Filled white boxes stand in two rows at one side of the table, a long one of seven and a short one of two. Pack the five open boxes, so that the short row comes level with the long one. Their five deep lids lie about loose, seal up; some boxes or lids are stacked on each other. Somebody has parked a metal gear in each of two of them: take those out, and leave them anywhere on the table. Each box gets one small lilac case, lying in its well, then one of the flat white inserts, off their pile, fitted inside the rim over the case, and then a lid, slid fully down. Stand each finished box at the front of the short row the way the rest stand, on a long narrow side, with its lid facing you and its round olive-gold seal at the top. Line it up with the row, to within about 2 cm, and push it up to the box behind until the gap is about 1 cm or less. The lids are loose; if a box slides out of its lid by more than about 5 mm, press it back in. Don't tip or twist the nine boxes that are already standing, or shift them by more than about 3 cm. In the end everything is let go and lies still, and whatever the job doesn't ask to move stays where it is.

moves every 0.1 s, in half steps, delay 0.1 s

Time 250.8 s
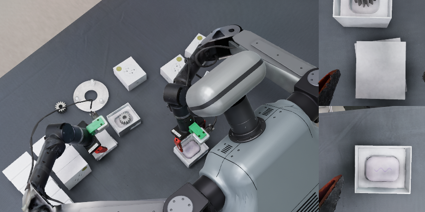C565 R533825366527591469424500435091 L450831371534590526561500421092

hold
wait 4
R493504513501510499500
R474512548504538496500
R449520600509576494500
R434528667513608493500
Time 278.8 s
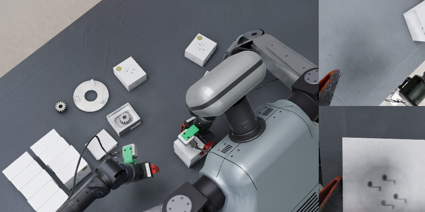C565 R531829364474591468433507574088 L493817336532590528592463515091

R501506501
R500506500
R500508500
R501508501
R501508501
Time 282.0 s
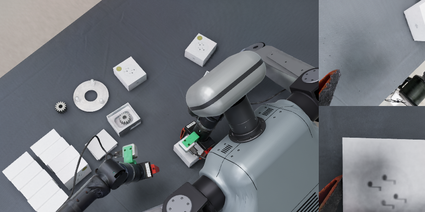C565 R532839365472593476434499575088 L493817336532590528592463515091

R500506497
R499504496
R500502497
hold
hold
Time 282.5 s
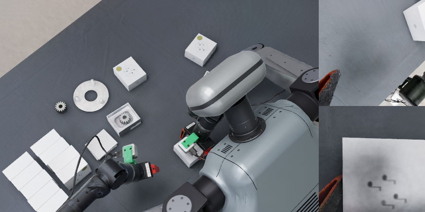C565 R532840365472593478434499575088 L493817336532590528592463515091

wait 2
R501500499501484501490
R503498497506468506490
R503494500510466510490
R503490503511468511490
R506488503513468516490
R508490503512468519490
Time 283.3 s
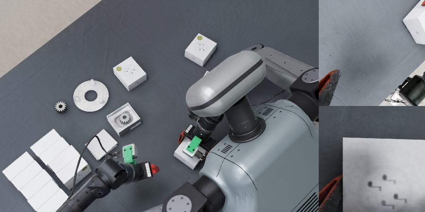C565 R532839363471593475415487551088 L493817336532590528592463515091

R514492500511470520490
R517492500511470520490
R518492502510472521490
R520492503507474521490
R521494505505474523490
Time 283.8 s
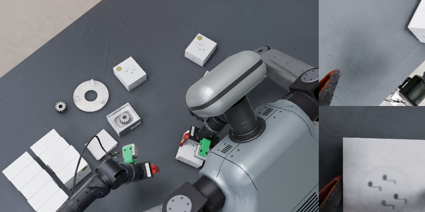C565 R534836362460588474409466524088 L493817336532590528592463515091

R521496507507474524490
R523496509505478523490
R524498510504482521490
R521498510501486516490
R520500512501488513490
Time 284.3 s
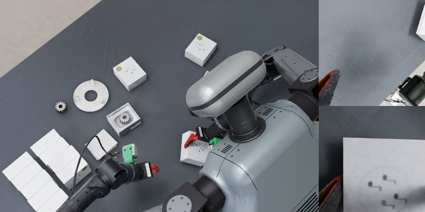C565 R537835362449579467415447504088 L493817336532590528592463515091

R517498512501488513490
R515498510500488514490
R514498509500490511490
R513500510501492510490
R511498509501492510490
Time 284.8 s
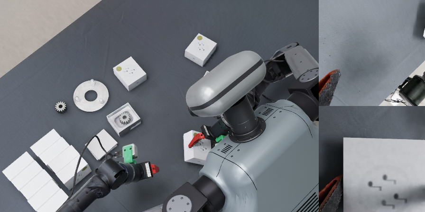C565 R539834363444573461422437494088 L493817336532590528592463515091

R510498507498492510490
R508500509498494510490
R508500509500494508490
R508500509500494508490
R507500510500494508490
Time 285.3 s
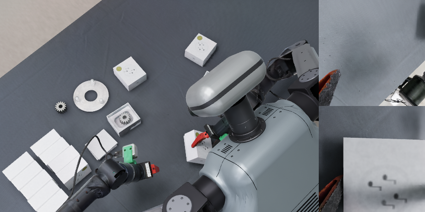C565 R541834363440567456429430490088 L493817336532590528592463515091

R507500510498494507490
R508500509500494506490
R507500510500496506490
R507500510500496508490
R508502509500494508490
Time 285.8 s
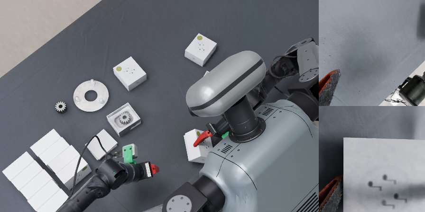C565 R542833364438562452436425486088 L493817336532590528592463515091

R508502509498494507490
R506502509
R504502507
R503500503
R503498503
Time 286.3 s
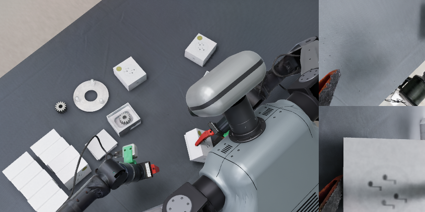C565 R542833365437559450439422485088 L493817336532590528592463515091

R501500504
hold
hold
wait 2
L504502510499502496500
L519508534496502490500
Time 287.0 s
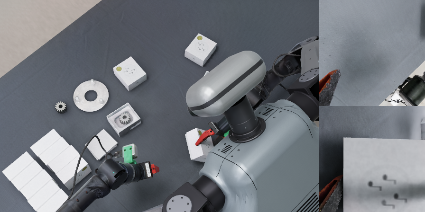C565 R543834365437560450438423485088 L493817336533590528591462515091

L540516570495504483500
L568520601495508474500
L593518619493510470500
L616514622489510469500
L633508616489512469500
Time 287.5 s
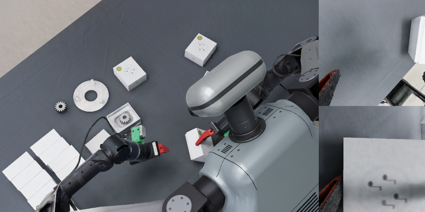C565 R543834365437560450438423485088 L507821359550584521583446516091

L633500602490512473500
L616496576490510479500
L580494548495506486500
L541498519497504494500
L511502503
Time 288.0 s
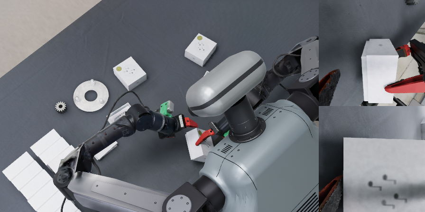C565 R543834365437560450438423485088 L529820375563576513575435514091

hold
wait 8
L518522502
L549560505499498499500
L564570505
L544536502
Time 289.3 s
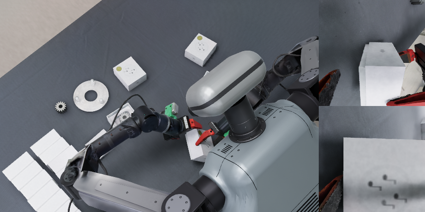C565 R543834365437560450438423485088 L536830375564576512574435517091

L511506506
L496498507
L494500506
L493500504
L493500504
L496498504
hold
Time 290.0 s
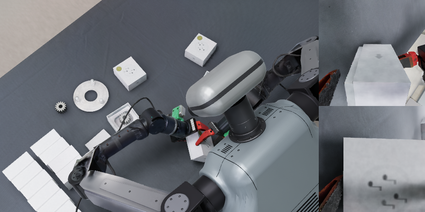C565 R543834365437560450438423485088 L538831375564576512574435516091

hold
hold
hold
L500500500500500500460
L500500500500500500460
L500500500500500500460
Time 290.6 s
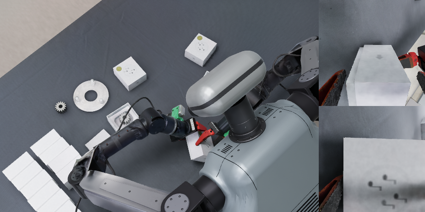C565 R543834365437560450438423486088 L538831376564576512574435516059

L501500499500500500460
L504498499501500499460
L503498500500500500460
L503500500500500500460
L503500500500500500460
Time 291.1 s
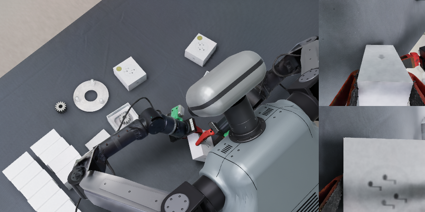C565 R543834365437560450438423485088 L537831376564576512575435516046

hold
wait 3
R501498499500500500514
R501498499500500500506
R500500500500500500505
hold
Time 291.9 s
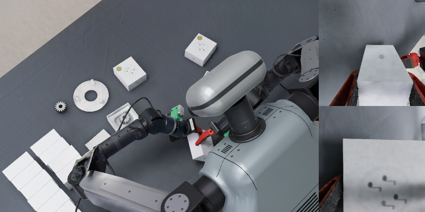C565 R543834365437560450438423485091 L537831376563576513575435516046

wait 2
R507492504
R514486511
R517486514
R517484517
R518482519
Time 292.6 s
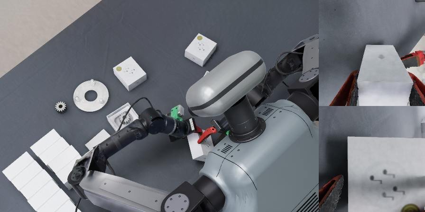C565 R546832367437560451438423486091 L537831376563576513575436516046

R517484517
R515486516 L492490497
R513486513 L483482497
R513486513 L477476497
R511486511 L473478495
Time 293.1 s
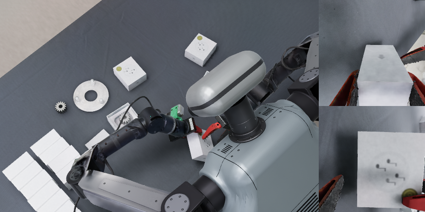C565 R549829370437560451438423486091 L535829375563577512575436516046

R511486511 L477478494
R510488510 L482482496
R507490510 L483484497
R508490509 L486482497
R507490507 L484482498
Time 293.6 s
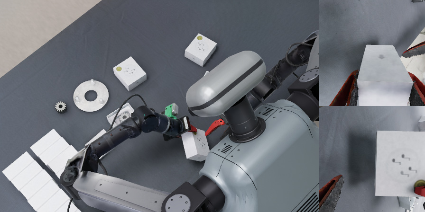C565 R551827372437560451438423486091 L531825374563577512575436516046

R507490507 L484484498
R507490507 L486486497
R506492506 L489486497
R506492506 L490488498
R504492504 L490488498
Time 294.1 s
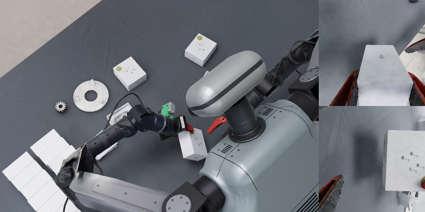C565 R553825373437561451437423486091 L528822374563577512575436516046

R504492504 L490488498
R504494504 L493490498
R503494503 L493490498
R503494503 L493490498
R501494501 L494492500
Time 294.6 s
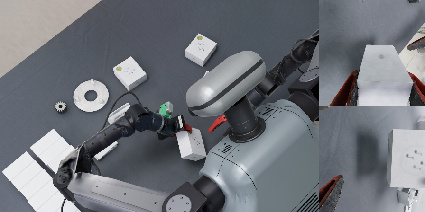C565 R554824374437561451437423485091 L527820373563577512575436516046

R501496501 L497494500
R500496500 L500492500
R499496499 L500490500
R499496499 L499490501
R499496499 L500490500
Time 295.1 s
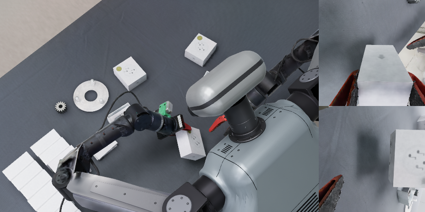C565 R554824374437560451438423485091 L526819374563577512575436515046

L500490500
L499490499
L499492499
L500492500
L499490501
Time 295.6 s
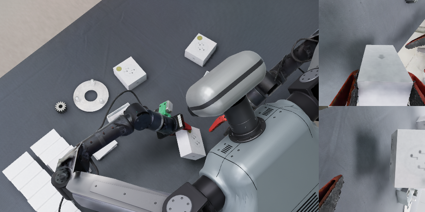C565 R554824374437560451438423485091 L526818373563577512575436515046

L499490501
L500492500
L501494499528534503490
L500494500556568509490
L499496501564578511490
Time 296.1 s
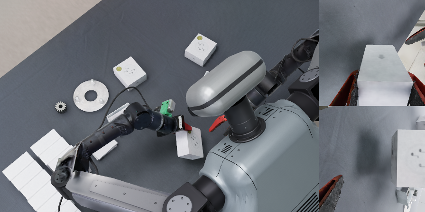C565 R554824374437560451438423485091 L527817373563576512577439482046

L499496499566578511490
L497496500537542506490
L497496500508508500490
hold
hold
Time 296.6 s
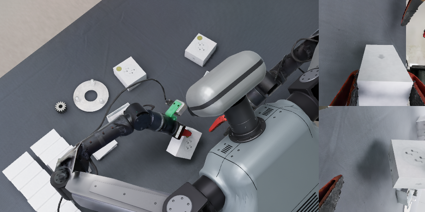C565 R554824374437560451438423485091 L527817373564576512566454441046

L480488497501500504490
L451468489504500513490
L441462485504500516490
L462478490501500510490
L489496494
hold
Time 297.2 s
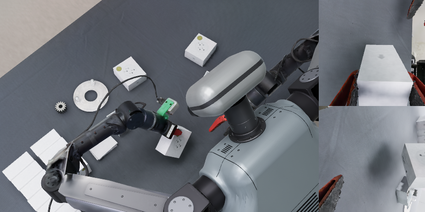C565 R554824374437560451438423485091 L518811372557581514570461440046

hold
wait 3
L482508496501500504490
L431526481504504518490
L361546457505506537490
L300556427504504552490
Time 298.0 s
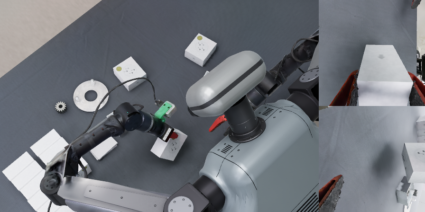C565 R554824374437560451438423485091 L507816368548587513570471434046

L271552394498504558490
L271538366489504558490
L295522356482502554490
L340508368482500542490
L402502408487498524490
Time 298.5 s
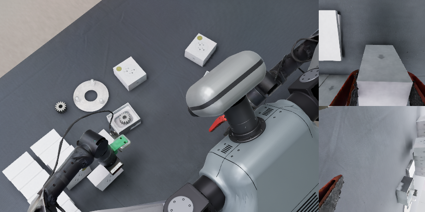C565 R554824374437560451438423485091 L458824339506600503571498429046

L457500458494498511490
L485500490
L494498500
L496498499
L496500499
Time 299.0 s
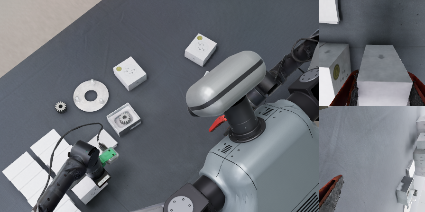C565 R554824374437560451438423485091 L453824334501600500571499430046

L496500499
L496500499
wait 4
L491510503
L486518505
L487516504
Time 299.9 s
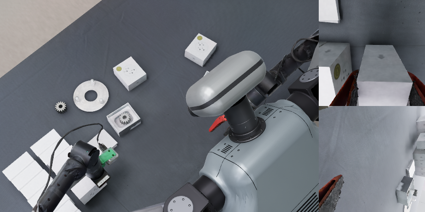C565 R554824374437560451438423485091 L451826334500600500571499430046

L487516507499498501490
L484522510
L487518510
L496512504
L499508504
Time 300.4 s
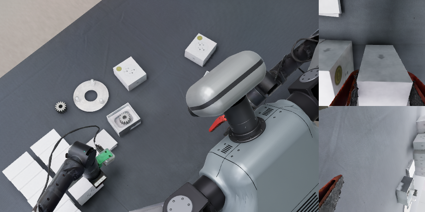C565 R554824374437560451438423485091 L449830334500600498571499430046

L499508504
L500508506
L500506506500500500514
L499502504500500500508
L500500503501500499506
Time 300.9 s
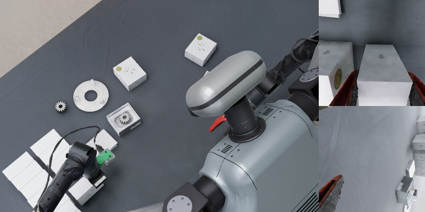C565 R554824374437560451438423485091 L449831335500600499571499430055

hold
hold
hold
L499490501
L499476501
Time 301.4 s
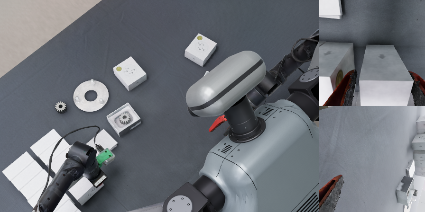C565 R554824374437560451438423485091 L449831335500600499571499430054

L500468500
L500468497
L501468496
L501468496
L501470496
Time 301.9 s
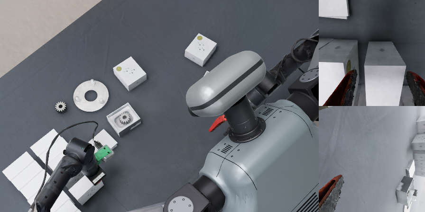C565 R554824374437560451438423485091 L449823336500600500571500429054

L501474496
L499484484504500504500
L499492473510500510500
L496496465513498513500
L499500462511498511500
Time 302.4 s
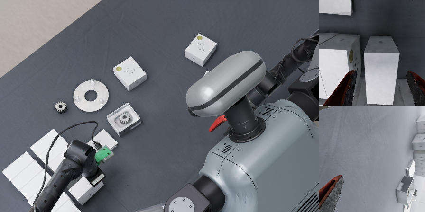C565 R554824374437560451438423485091 L448819333494600505570508429054

L500500472507498507500
L499498473510500507500
L498498472513500510500
L499498462513498510500
L499498462513498510500
